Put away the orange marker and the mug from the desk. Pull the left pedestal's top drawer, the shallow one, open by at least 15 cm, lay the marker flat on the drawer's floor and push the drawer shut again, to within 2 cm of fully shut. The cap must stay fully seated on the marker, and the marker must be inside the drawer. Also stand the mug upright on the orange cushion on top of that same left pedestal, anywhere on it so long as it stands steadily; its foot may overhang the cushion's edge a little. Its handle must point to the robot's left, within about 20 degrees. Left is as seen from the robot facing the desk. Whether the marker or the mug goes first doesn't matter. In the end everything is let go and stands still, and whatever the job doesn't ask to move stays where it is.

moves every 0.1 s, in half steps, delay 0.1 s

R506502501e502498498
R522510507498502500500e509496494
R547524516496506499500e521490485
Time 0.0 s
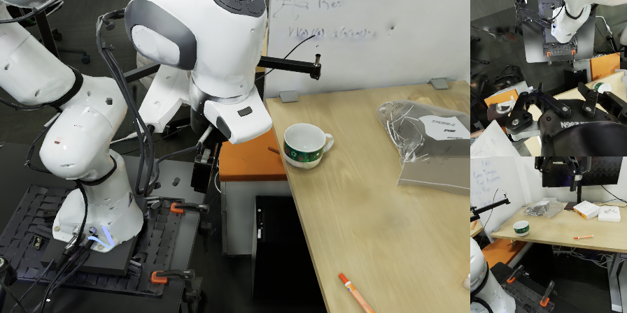C546 R492652385485598510520493598089e396586429

R576540530491512498500e536484476
R603558549489516498500e550480468
R624572568487520497500e566476465
R637586588487522495500e580474465
R643596607486526493500e594474471
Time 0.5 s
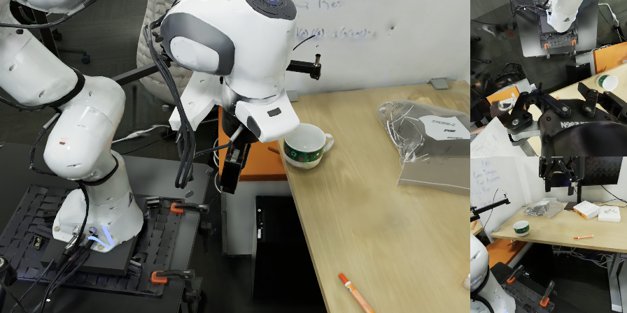C546 R509662393488599505527499596089e404584425

R642606628488528492500e603476477
R633614646490530490500e610478486
R620620661492532490500e614482495
R605624673493532487500e614488505
R584624682495532487500e612492516
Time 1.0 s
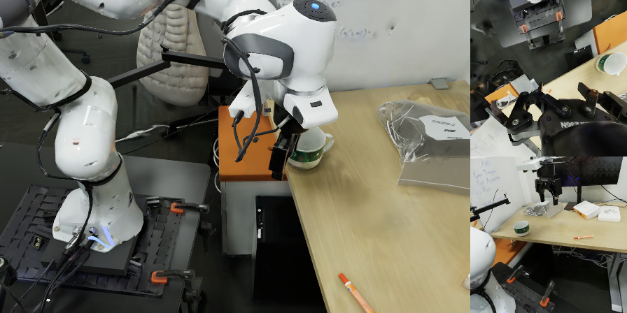C546 R533682420495600498542504591089e421580423

R564622684499530486500e607498527
R543616683501530487500e598502535
R527608672504528489500e589506541
R511598657506528488500e578508544
R501588639506524490500e565510543
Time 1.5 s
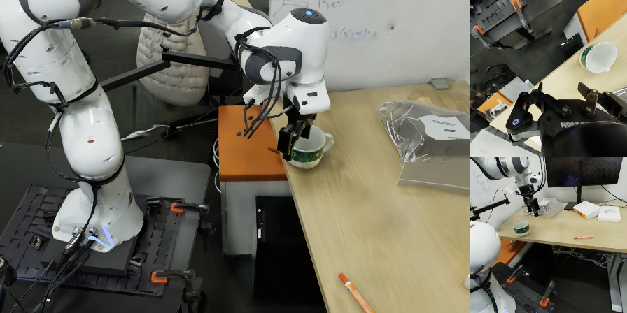C546 R541704454503600498556500583089e438580428

R493574616506522492500e552510540
R492556590507518494500e540508532
R495536561505514495500e525506521
R497518533503510497500e512504510
R500506516503508497500
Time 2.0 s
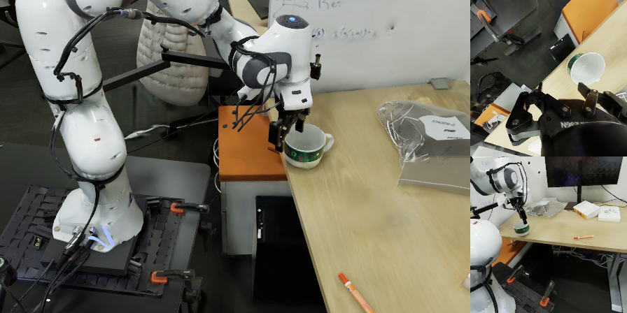C546 R540715470506600500562497578089e446581433

R502500508504506499500
R503498503
hold
R501498504
R499498506
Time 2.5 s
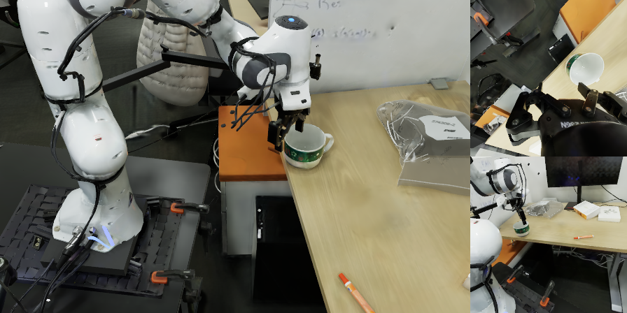C546 R540715471506600500564496577089e447581434

R499500504
hold
hold
hold
hold
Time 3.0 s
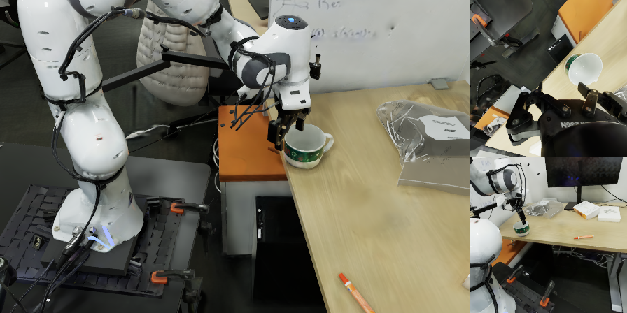C546 R540715471507600501564495576089e449582435

R507526515500500498500e522506516
R526584550503500493500e575528551
R535646580504502491500e622554587
R529664584503502493500e633566597
R520630561e606556579
R520576536
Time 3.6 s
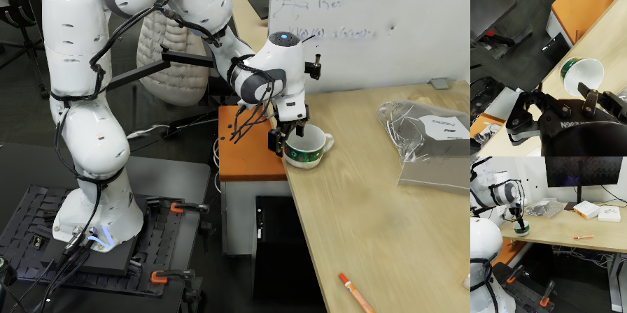C546 R542733481512599503565490575089e458586442

R523528519
R522500514
R515494511
R510496508
R505500505
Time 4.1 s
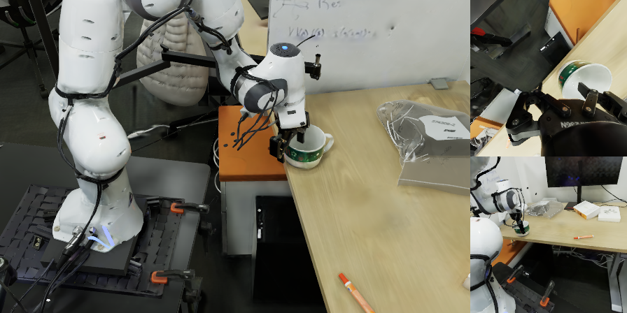C546 R545737483513599503565489575089e465590447

hold
R498504500
R498504498
R497504497
hold
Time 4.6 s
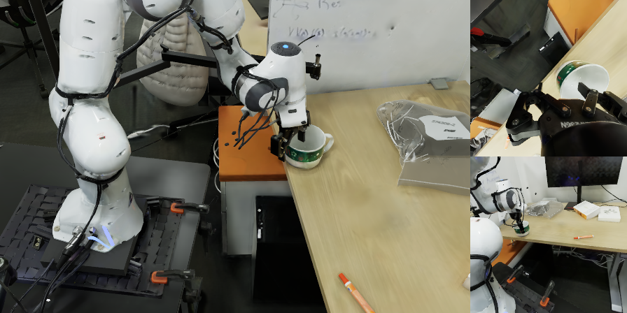C546 R545737484512599503565490575089e465590447

hold
hold
hold
hold
R500498500500500500460
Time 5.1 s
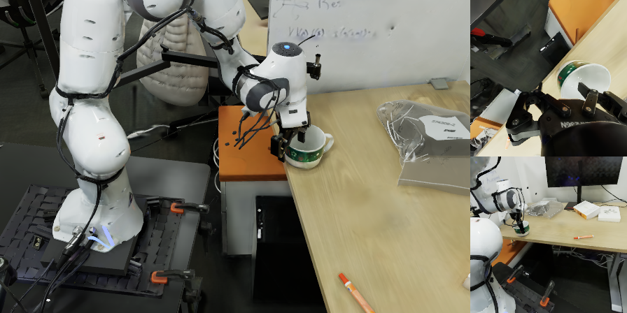C546 R545737483511599503565490575089e465590447

R500498500500500500460
R500498500500500500460
R500498500500500500460
R500498500500500500460
R500498500500500500460
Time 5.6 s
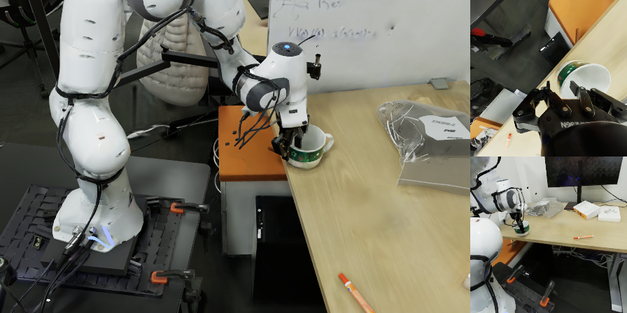C546 R545737483511599503565490575046e465590447

R500498498500500500460
R500498498500500500464
R500498498500500500473
R500498498502500500483
R500498500502500498493
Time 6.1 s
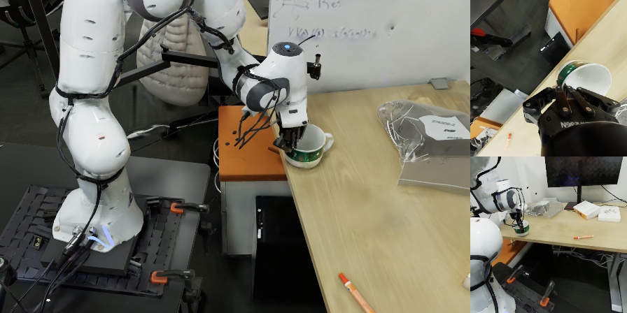C546 R545737483511599503565491575006e465590447

R502498502502498498494
R502498502502498498494
R502498502502498498494
hold
hold
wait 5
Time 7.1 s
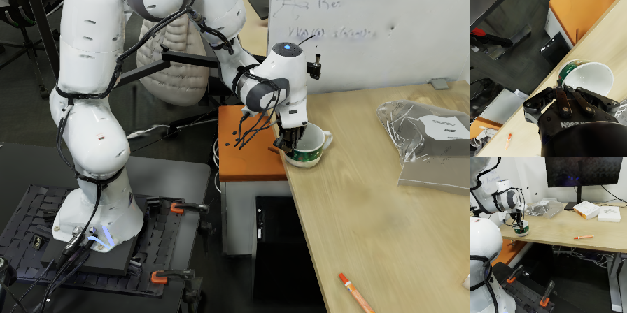C546 R545737483511599503565490575006e465590447

hold
hold
hold
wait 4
R481474498498494502494
R464450496497488503494
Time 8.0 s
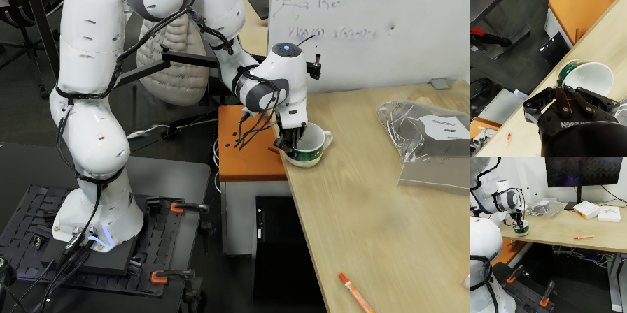C546 R545737483512599504564490576006e464589446

R437444504495474505494
R414446511491462506494
R399460523489454507494
R394476532489450505494
R419486522491462504494
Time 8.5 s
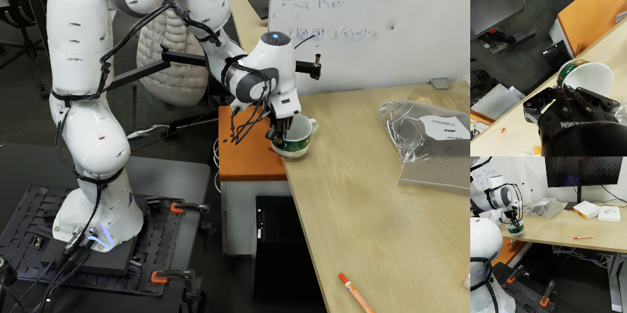C546 R534731488510599504547491588006e457586443

R426502525493462504494
R431514530493460504494
R448512522493468504494
R451528529493468504494
R456542532492468502494
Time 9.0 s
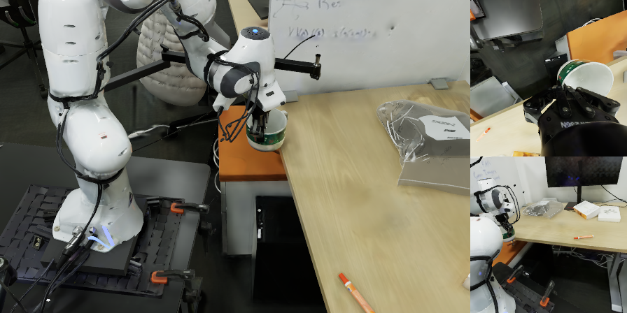C546 R522733494507600504527495596006e454585444

R460566534492466502494
R465586537493466504494
R478574528495474503494
R489582523496478501494
R499588523498478498494
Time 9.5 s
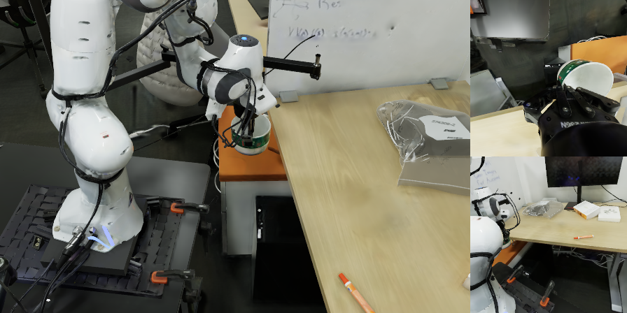C546 R514743498504600502509497600006e459589450

R505574521498482498494
R506584519498480498494
R508592519500478498494
R510580516499482496494
R509590514499480496494
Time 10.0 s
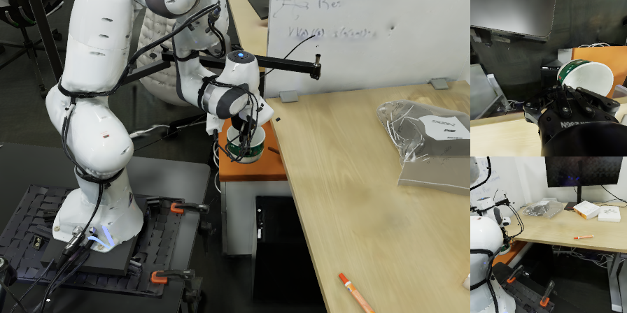C546 R513756501505600504498496600006e468596457

R508596517499478496494
R508584517499480496494
R508592519500478498494
R509598523500476498494
R511590522500478498494
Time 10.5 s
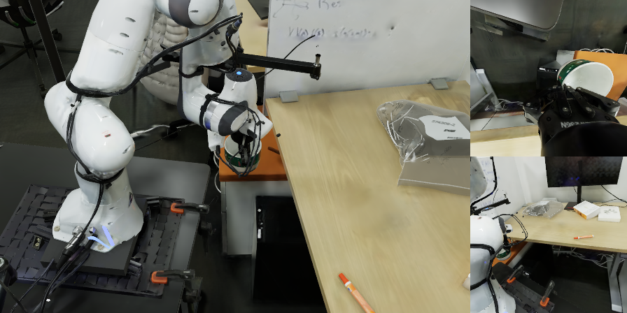C546 R512769503505600507487494599006e477606465

R511596530500476498494
R511598539500474498494
R510588537500476498494
R507586550500476498494
R502584563500476498494
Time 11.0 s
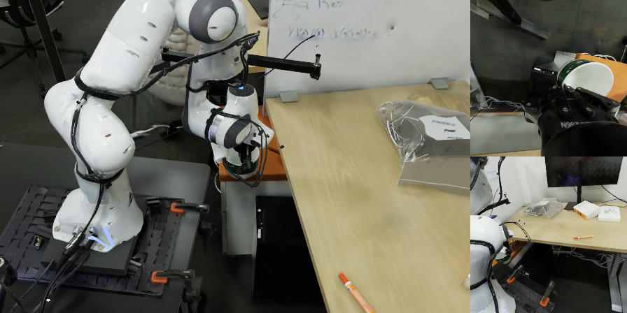C546 R513783509504600509475492596006e483618472

R500566555500480498494
R492556565500482498494
R487546571500482498494
R490534556498486498494
R485532553498488498494
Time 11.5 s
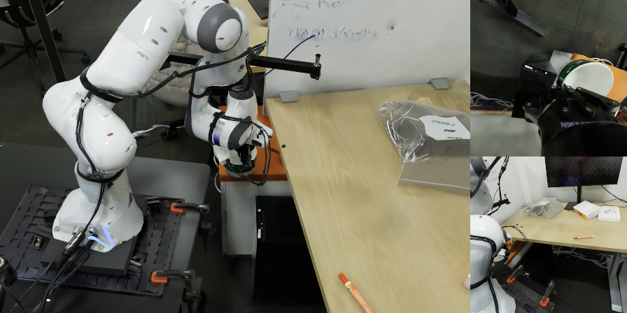C546 R512790521504599512466490593006e484627477

R485530544494490499494
R484530540494490501494
R486528530492492502494
R488532521490494502494
R490536512490496500494
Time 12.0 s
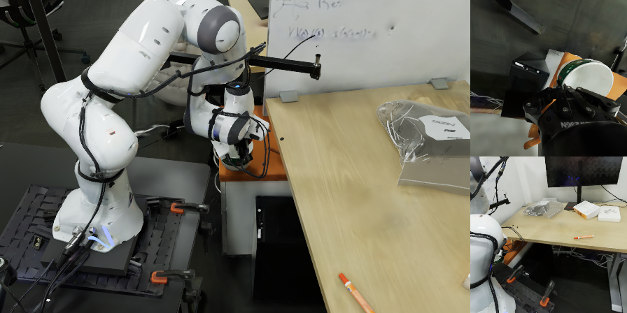C546 R511792529504599513461489592006e483630481

R490538508490498500494
R490538508490498500494
R491538506488498501494
R493536506488500501494
R495534505487500499494
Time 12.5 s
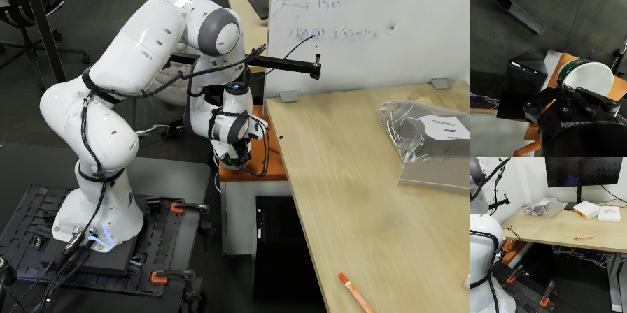C546 R509795532504599512459490591006e482633483

R496530501489502498494
R497526497489502498494
R498524492490504500494
R500520490490504500494
R499518488490504500494
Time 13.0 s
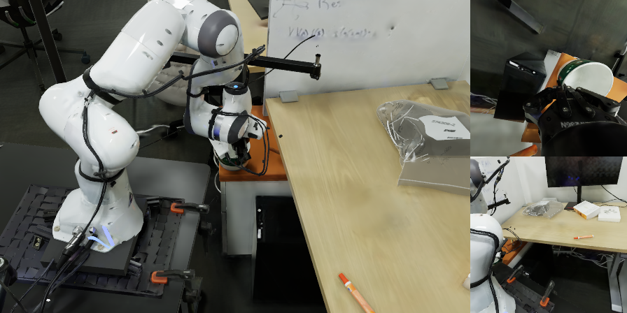C546 R509796533504599512458491590006e482635485

R497518488490504500494
R498516492492502500494
R497512497
R498506498
hold
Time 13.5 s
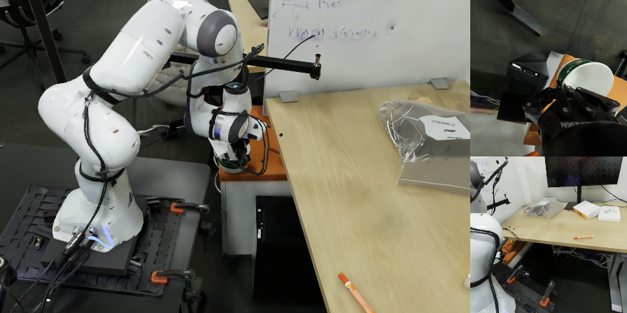C546 R509799532504600507460495591006e481636486

hold
hold
hold
R502500498500500500517
R502500498500500500517
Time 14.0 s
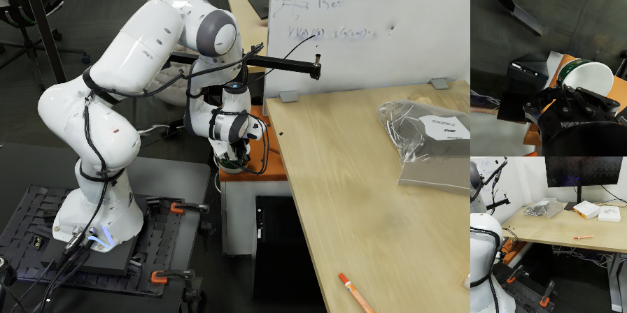C546 R509799532504600507460495591007e480636486

R501500496500500500516
R497500497500500500506
R495502497
R495502497
R495502497
R495502497
R495502497
R495500497
hold
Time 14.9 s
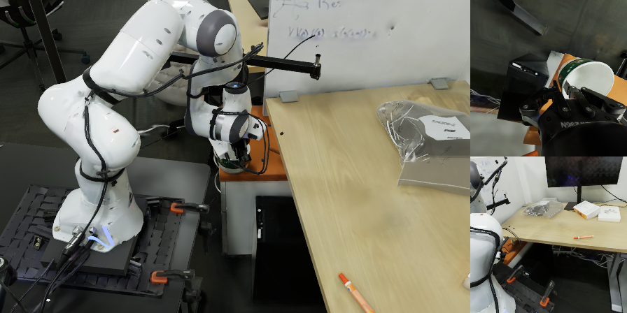C546 R509799532504600507460495591023e480636486

hold
hold
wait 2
R500480502511496502500
R502462500521494501500
R503444495530492506500
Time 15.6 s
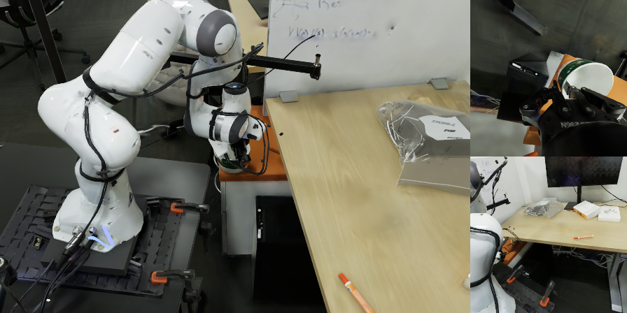C546 R509798532504599510459493591023e483635483

R504432489537492510500
R499428496540486512500
R494426508539482510500
R483434524534476507500
R472442539530472506500
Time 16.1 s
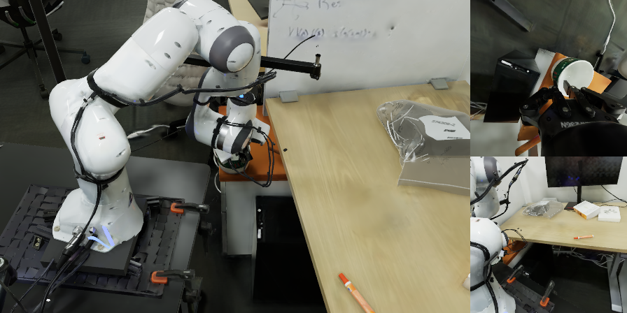C546 R508788532497595531455471584023e494633469

R464456551528468504500
R464466559527466502500
R464482559527464502500
R464494559525464503500
R481504543519474502500
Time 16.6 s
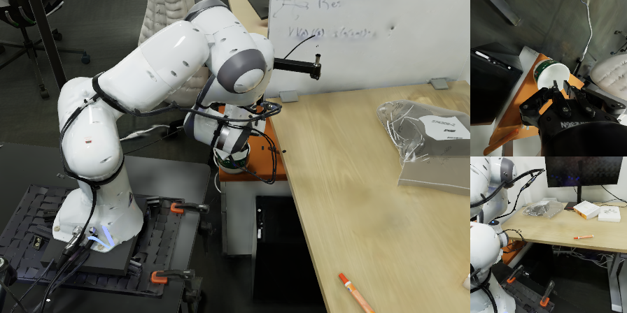C546 R498781541487589544441457568023e500635457

R491508543517478502500
R495510542515478501500
R496508544515478501500
R504508536510484500500
R507506533510486500500
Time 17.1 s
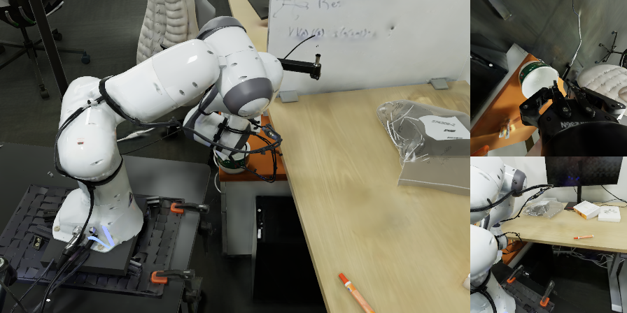C546 R493781547479585549435451557023e505642451

R509506529510486498500
R509502529510486498500
R510502528510486498500
R510502528510488498500
R512502528510488498500
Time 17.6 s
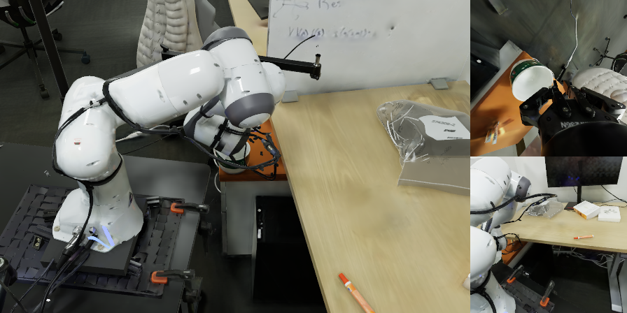C546 R490781550476583551431448551023e507647449

R514502524508490498500
R517502519506492499500
R520502514506494499500
R523502511503496497500
R523502509
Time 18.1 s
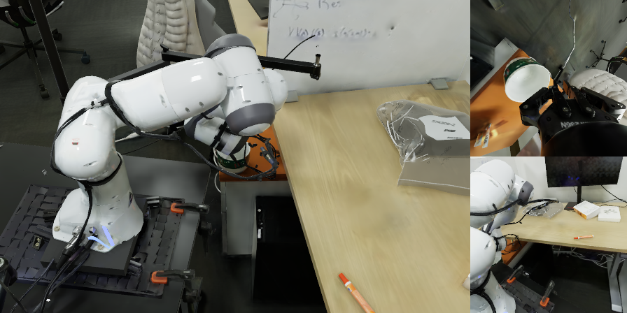C546 R489782552474581552430447548023e508650447

R523500509
R518500508
R513500505
R505502503
hold
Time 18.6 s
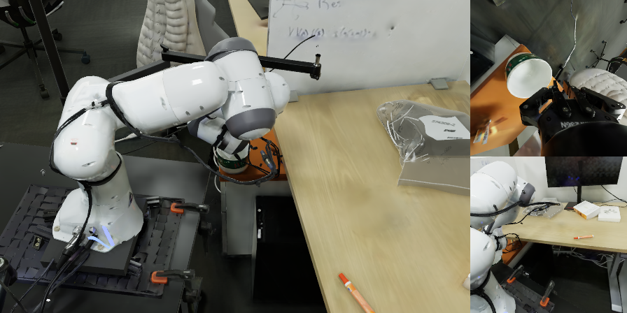C546 R492782553474581553428447546023e508651445

hold
hold
hold
R498500500e502502498
R489500505500496500500e500506500
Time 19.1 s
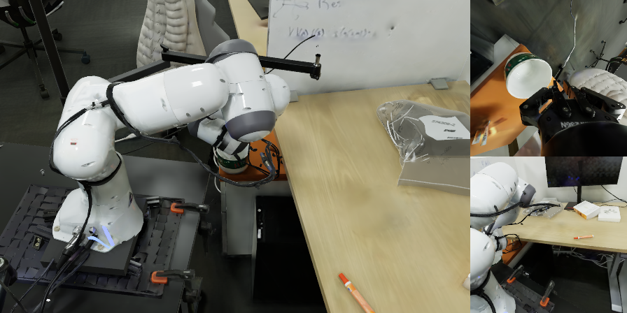C546 R492782554474581553428447545023e508652445

R476504510498492500500e501510504
R461506517498488500500e500516508
R448510524498482498500e499524515
R437514529496480499500e499530521
R429520532493478495500e496536528
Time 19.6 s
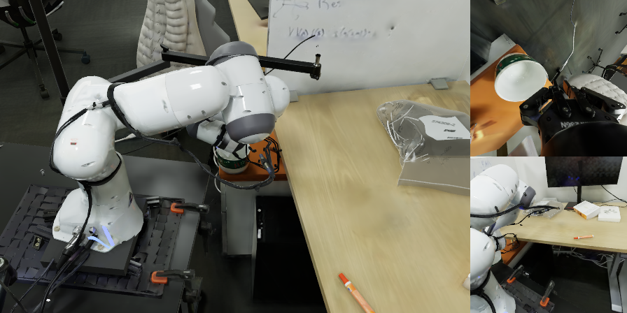C546 R484782556469582549423449537023e508655446

R426528535492476492500e493540534
R428534535491476488500e491544541
R432542536492476483500e489548543
R440546536491476479500e486550546
R449552538492478475500e484554547
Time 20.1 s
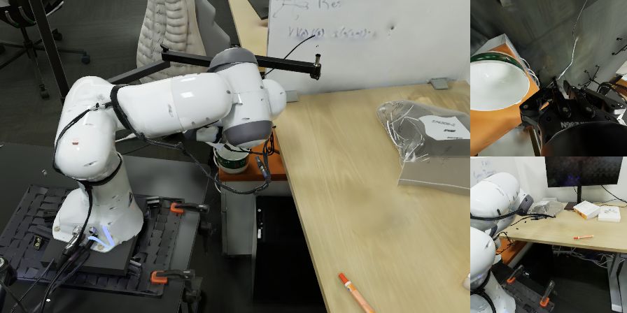C546 R471787560468586539413457524023e508662450

R462554539493482471500e482554547
R473556545496484466500e480556546
R486556548498488464500e478556546
R498556554501492461500e475556545
R507552560505498460500e473556545
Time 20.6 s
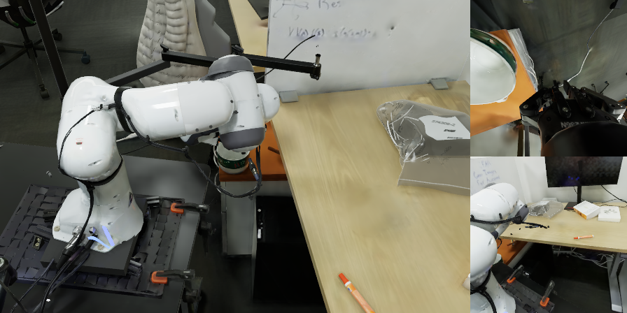C546 R468797566485593533403480512023e505671456

R514546564507500459500e473554543
R521540567510504461500e470552542
R524532568512506462500e470548540
R526524568515508466500e471544537
R523518567515508468500e471540535
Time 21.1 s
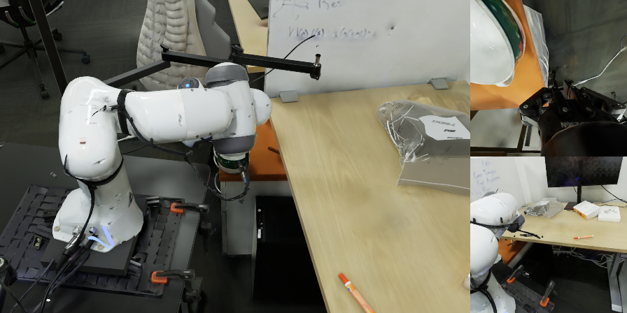C546 R476803576511592538401507513023e501679462

R520512561516508472500e473536533
R515508556515508476500e474532530
R507506548514506480500e477526526
R499504539511504487500e481520523
R490504529508502492500e484514520
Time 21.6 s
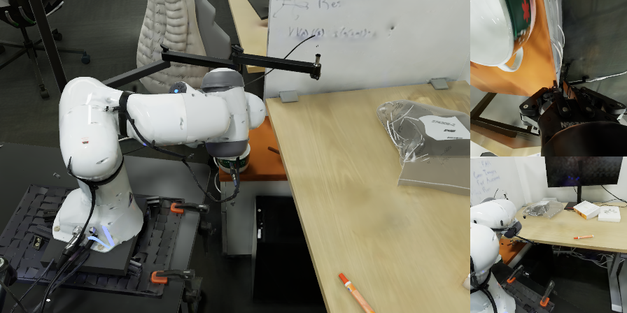C546 R483804585529585545404523518023e498685465

R482504520505502497500e487508517
R476504514
R474504510
R472502510
R471502509
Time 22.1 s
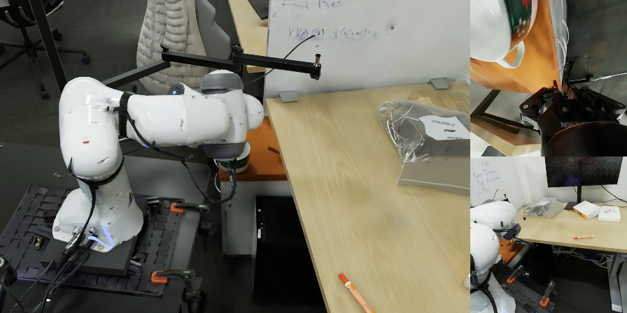C546 R484804586531583545405525520023e497686466

R475502508
R482502504
R494502501
R502504498
R505504495
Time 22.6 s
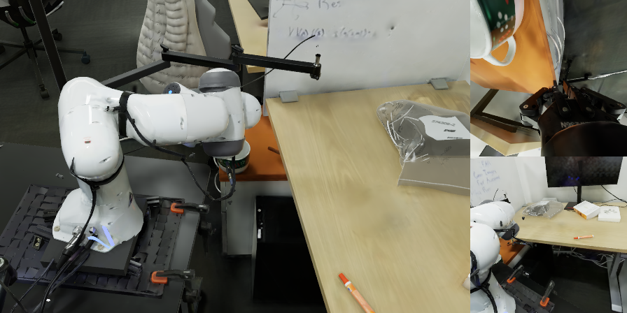C546 R481804588530583546405524520023e496686467

R503502495
R501502496
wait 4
R496512499500498498500e494500510
R490550494493492487500e474504539
R488592490488486474500e445510574
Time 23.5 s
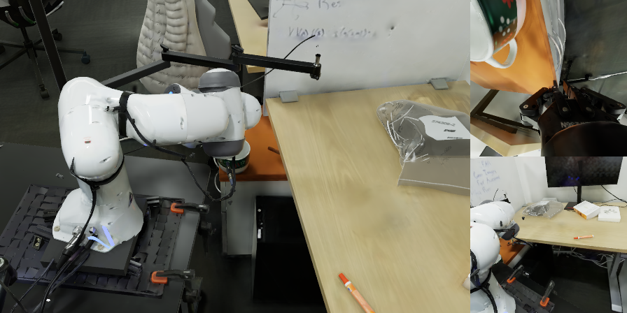C546 R481806586531583546405525519023e494687470

R492616500484482458500e414516608
R502606520487478450500e390516623
R512574542494478446500e385514616
R518538551498482455500e403510587
R516512544502488471500e436506553
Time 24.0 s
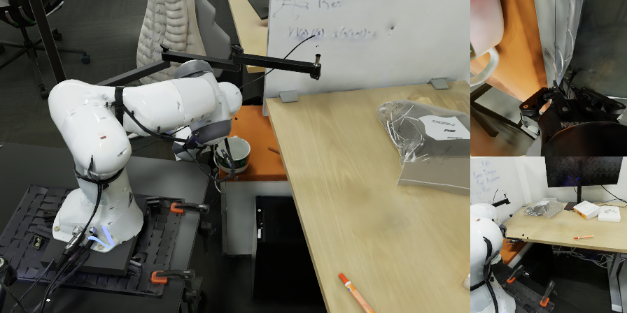C546 R479825586547577544413550504023e482689483

R516502525500494484500
R516502507500498492500
R513504493
R506506490
R502506489
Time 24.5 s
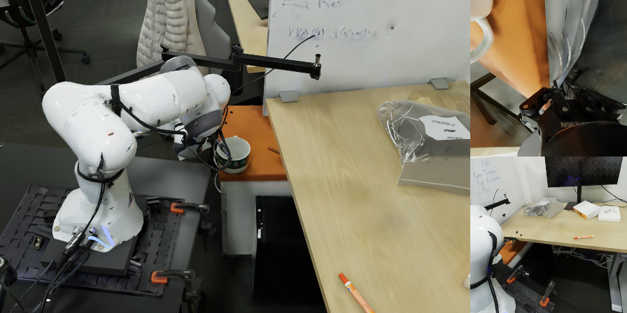C546 R482825591550573546417556503023e476690488

R498504492
R497504495
R495502497
R495500497
R495500497
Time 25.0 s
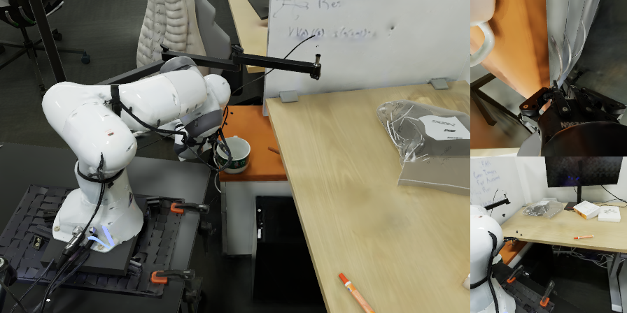C546 R482825590551573546417556502023e476690488

hold
hold
hold
R509510486497500497500e500500500
R521530458492496492500e500504498
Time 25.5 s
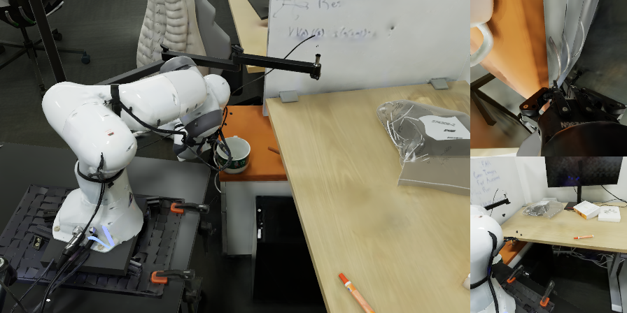C546 R481826589551573546417556502023e476690488

R527540447490494490500e500506498
R521532458490496492500e500504498
R512516479495498497500
hold
R497498503
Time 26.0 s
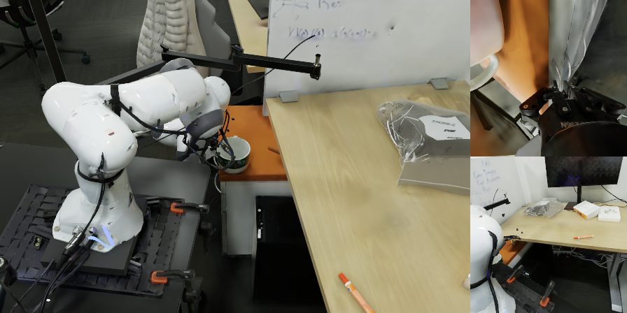C546 R485831582553573543420560498023e476691488

R497498503
R497498503
R497498503
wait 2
R498500500500500500489
R500500500500500500489
R500502500500500500493
hold
